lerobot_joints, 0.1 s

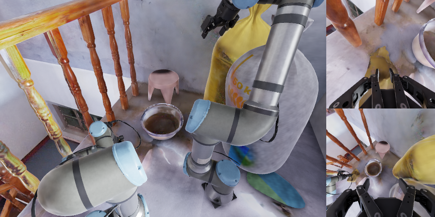R joints 46 -100 42 -50 -69 -43, 373 -354 722, 48 3 -88, 3 -100 -2, 87. L joints -84 -84 -139 -28 78 2, 438 158 109, 35 -19 -92, 0 -98 20, 35. Camera -278 136 997, 69 -28 -67, -37 -93 0
{"right_j1.pos": 45.7, "right_j2.pos": -100.5, "right_j3.pos": 41.7, "right_j4.pos": -49.6, "right_j5.pos": -69.4, "right_j6.pos": -42.8, "right_grip.pos": 100, "left_j1.pos": -84.2, "left_j2.pos": -84.4, "left_j3.pos": -139.4, "left_j4.pos": -27.6, "left_j5.pos": 78.0, "left_j6.pos": 1.6, "left_grip.pos": 40}

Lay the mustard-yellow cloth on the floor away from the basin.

{"right_j1.pos": 45.7, "right_j2.pos": -100.5, "right_j3.pos": 41.7, "right_j4.pos": -49.6, "right_j5.pos": -69.4, "right_j6.pos": -42.8, "right_grip.pos": 100, "left_j1.pos": -86.4, "left_j2.pos": -85.0, "left_j3.pos": -138.7, "left_j4.pos": -27.9, "left_j5.pos": 80.8, "left_j6.pos": 0.2, "left_grip.pos": 0}
